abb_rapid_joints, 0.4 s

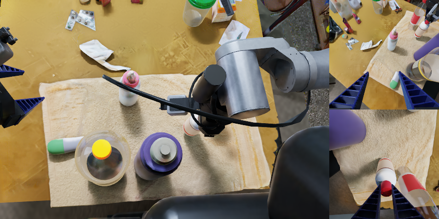R joints -92 -38 72 -113 -86 91 -80, 279 -32 162, 1 0 -100, 100 -5 1, 23. L joints 23 75 56 -116 118 84 129, 298 344 329, 41 -54 -73, -80 -61 0, 63. Camera 104 190 860, 27 -17 -95, -4 -99 16
T_ROB_R: MoveAbsJ [-91.8,-37.6,71.8,-113.5,-86.1,91.4,-79.8], vmax, fine, tool0;
T_ROB_R: g_MoveTo 22.7;
T_ROB_L: MoveAbsJ [23.5,74.9,56.3,-115.9,117.6,84.3,128.7], vmax, fine, tool0;
T_ROB_L: g_MoveTo 62.5;

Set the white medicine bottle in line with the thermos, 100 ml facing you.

T_ROB_R: MoveAbsJ [-88.2,-50.3,71.8,-131.8,-87.6,88.9,-44.9], vmax, fine, tool0;
T_ROB_R: g_MoveTo 0.0;
T_ROB_L: g_MoveTo 62.9;
